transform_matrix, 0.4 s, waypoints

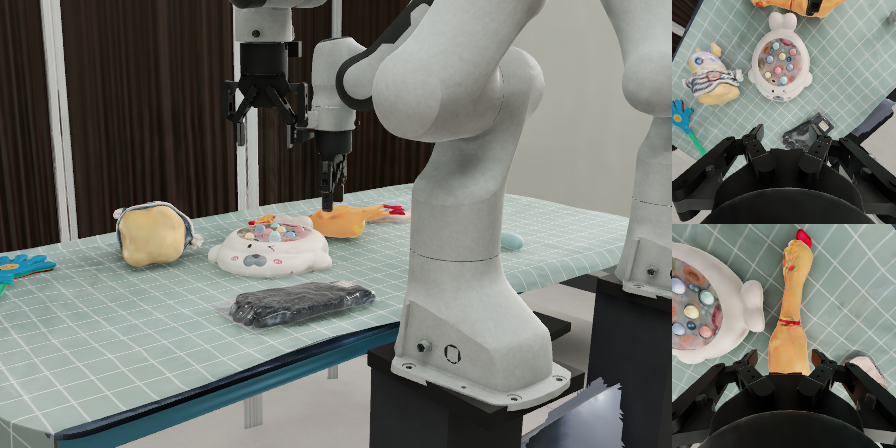R 579 -2 73, 0 0 -100, 63 -78 0, 85. L 414 264 242, 1 -1 -100, -72 -69 0, 72. Camera -596 895 401, 77 -59 -24, -61 -79 1
right matrix: 0.777 0.629 0.000 0.579 0.629 -0.777 -0.003 -0.002 -0.002 0.002 -1.000 0.073; gripper: 0.085
left matrix: 0.690 -0.724 0.014 0.414 -0.724 -0.690 -0.010 0.264 0.017 -0.003 -1.000 0.242; gripper: 0.072

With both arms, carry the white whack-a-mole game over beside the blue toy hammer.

right matrix: 0.793 0.609 -0.005 0.547 0.609 -0.793 0.005 0.022 -0.001 -0.007 -1.000 0.092; gripper: 0.072
left matrix: 0.872 -0.490 0.007 0.449 -0.490 -0.872 -0.009 0.267 0.010 0.005 -1.000 0.212
